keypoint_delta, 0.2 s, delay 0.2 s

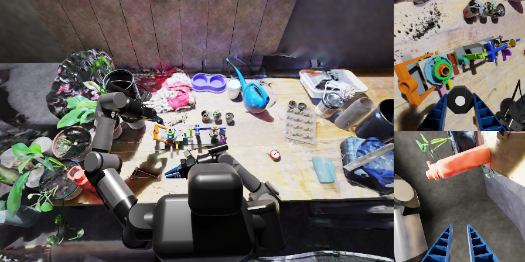R -131 952 315, -96 13 -24, 19 94 -27, 19. L -193 904 595, 57 80 20, 82 -53 -23, 32. Camera 1154, 1 86 51, 100 -1 0

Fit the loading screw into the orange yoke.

R403405488527563437550572466 L442493469396554531442506518
